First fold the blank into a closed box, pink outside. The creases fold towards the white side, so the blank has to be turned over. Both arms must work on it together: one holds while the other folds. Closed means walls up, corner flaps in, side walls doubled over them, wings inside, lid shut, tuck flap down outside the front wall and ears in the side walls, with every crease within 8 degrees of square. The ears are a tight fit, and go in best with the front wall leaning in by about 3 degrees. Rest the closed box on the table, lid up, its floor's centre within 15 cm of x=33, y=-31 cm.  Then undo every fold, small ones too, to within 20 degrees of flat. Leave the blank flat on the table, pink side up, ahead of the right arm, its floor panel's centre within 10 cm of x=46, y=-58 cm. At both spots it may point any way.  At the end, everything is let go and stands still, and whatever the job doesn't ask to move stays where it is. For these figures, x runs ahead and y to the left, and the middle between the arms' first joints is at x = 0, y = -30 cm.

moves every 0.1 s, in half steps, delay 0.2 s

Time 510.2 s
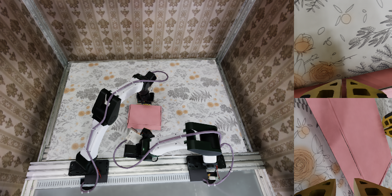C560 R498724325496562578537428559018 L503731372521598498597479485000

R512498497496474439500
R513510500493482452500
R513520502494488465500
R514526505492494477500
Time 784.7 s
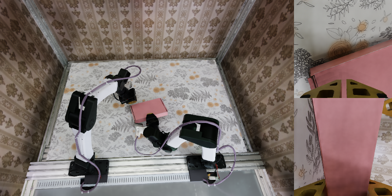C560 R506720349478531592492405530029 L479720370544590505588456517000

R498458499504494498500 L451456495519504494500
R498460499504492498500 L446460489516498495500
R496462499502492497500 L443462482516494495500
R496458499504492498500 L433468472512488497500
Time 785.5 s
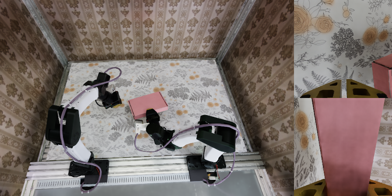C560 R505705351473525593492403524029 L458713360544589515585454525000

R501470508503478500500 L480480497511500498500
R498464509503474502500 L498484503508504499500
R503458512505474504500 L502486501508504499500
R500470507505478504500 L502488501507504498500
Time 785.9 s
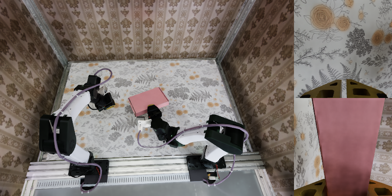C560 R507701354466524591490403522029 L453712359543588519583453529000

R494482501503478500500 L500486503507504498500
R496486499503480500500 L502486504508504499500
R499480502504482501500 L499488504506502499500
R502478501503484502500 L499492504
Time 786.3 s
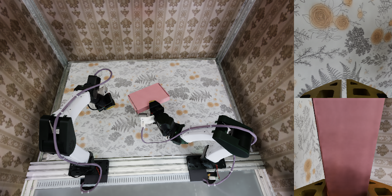C560 R507697356461523589490403520029 L453711358544588519583452528000

R500480500503484502500 L499498504
R500482500502484501500 L499500504
R500486500503484500500
R500490497501486498500
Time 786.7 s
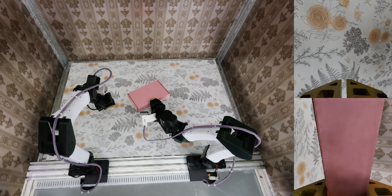C560 R508693358456521587490402518029 L453710359544587520584452526000

R498494493500488500500
R496498492500490500500
R498498493502492501500
R499498494502494501500
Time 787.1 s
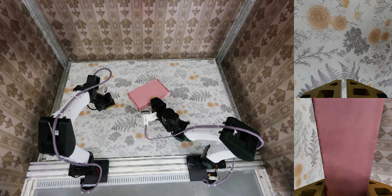C560 R508692358454521586489402518029 L453710359544587520584452526000

R501496496502494501500
R501496496
R501492498
R498494499
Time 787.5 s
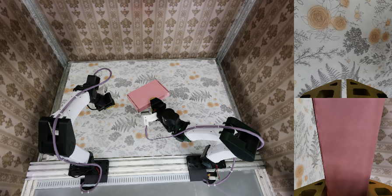C560 R508693358452521585488402518029 L453710359544587520584452526000

R500494500
R500494500
R500494500
R500494503
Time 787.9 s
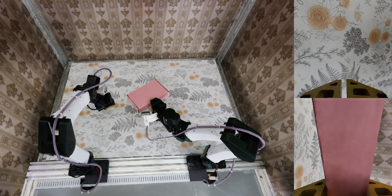C560 R508693358451521584488402518029 L453710359544587520584452526000

R499494502
R500496500
hold
R500498500492504514500
R500500500484506528500
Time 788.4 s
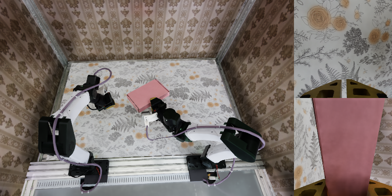C560 R508692358451520585489402517029 L453710359544587521583452526000

R500500500467512553500
R500500500456516575500
R500500500443520595500
R500502500435522609500
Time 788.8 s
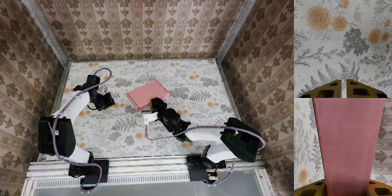C560 R508693358450520584506404527029 L453710359544587521583451526000

R500500500427524623500
R500500500421526631500
R500500500417528640500
R500502500413530645500
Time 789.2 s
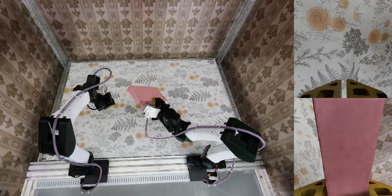C560 R507694357450520584555433549029 L453710359544587521583451526000

R500504500411530648500
R500504500409530650500
R500504500411530648500
R500504500413530645500
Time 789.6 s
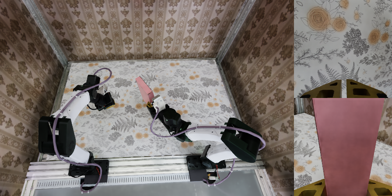C560 R506694356449519584586505551029 L453710359544587521583451526000

R500504500418528638500
R500504500420526632500
R500504500426524622500
R500506500430522613500
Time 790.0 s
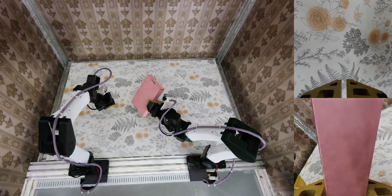C560 R505693355449517585564573524029 L453710359544587521583451526000

R502506501442518594500
R500508500452516577500
R505534494464510548500
R511562486473506525500
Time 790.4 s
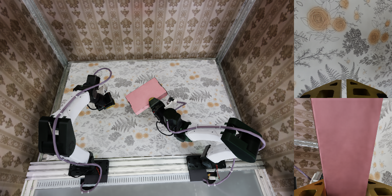C560 R504691356450517585522597494029 L453710359544587521583451526000

R513588480478504509500
R510600477482502501500
R508600476484502498500
R508588476487500498500
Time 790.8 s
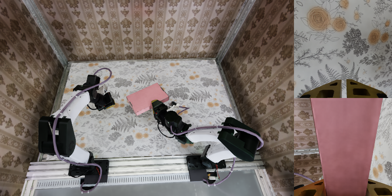C560 R507700354451521584513598483029 L453710359544587521583451526000

R503558482492502501500
R501548488494502501500
R498546489494502501500
R501544488494502498500
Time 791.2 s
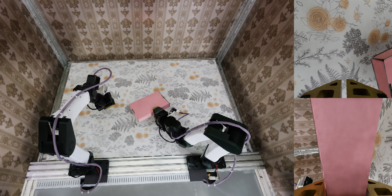C560 R508711351451526583514597478029 L453710359544587521583451526000

R504546488492504497500
R503540490492504497500
R504544491492504494500
R507544490492504494500
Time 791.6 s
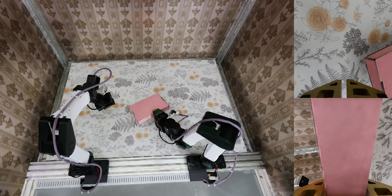C560 R508715350450527582514596477029 L453710359544587521583451526000

R509540492492504494500
R508538493495504494500
R505538494495504494500
R505540494495504494500
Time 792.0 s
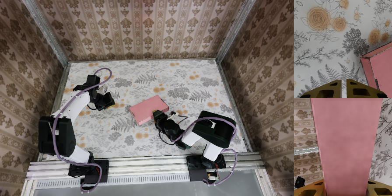C560 R509718349450528582514596475029 L453710359544587521583451526000

R506540495496504495500
R506534495496504495500
R506528495496504495500
R506522495496504495500
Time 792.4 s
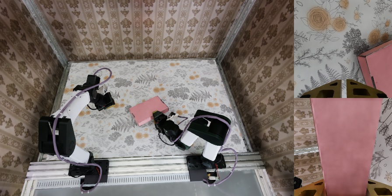C560 R508721349450529582515596475029 L453710359544587521583451526000

R506522495496504495500
R506524495496504495500
R506524495495504494500
R506524495495504494500
